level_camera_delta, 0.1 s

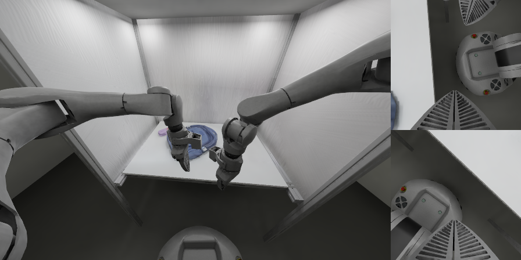R 127 522 281, -1 100 1, 80 0 60, 0. L -41 472 350, 15 99 -7, -18 -4 -98, 0. Base. Camera 675, 0 55 83, 100 0 0

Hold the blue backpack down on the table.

R500500500 L500500500 B510502500
